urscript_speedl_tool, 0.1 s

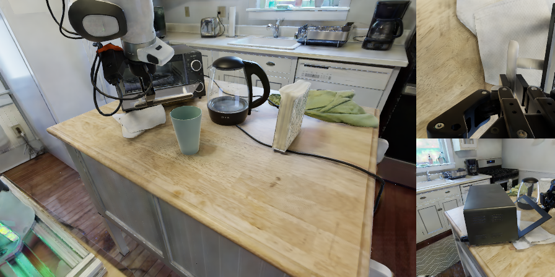R -206 277 662, -11 94 31, -36 -33 87, 14. Camera 391, -2 55 84, 100 4 0

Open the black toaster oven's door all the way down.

speedl(in_tool([-0.002, -0.079, 0.101, -0.32, 0.01, 0.02]), a=5)
rq_move(254)
